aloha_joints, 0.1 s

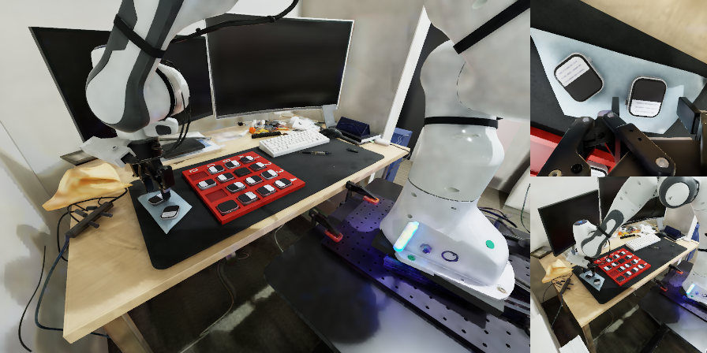R joints 43 38 -10 -104 8 142 101, 541 360 30, 2 0 -100, 96 29 2, 66. Camera -3 475 368, 61 -60 -52, -70 -72 1
[0.748, 0.656, -0.173, -1.821, 0.142, 2.473, 1.757, 0.75]

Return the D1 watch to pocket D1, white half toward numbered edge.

[0.763, 0.691, -0.187, -1.782, 0.170, 2.447, 1.861, 0.75]
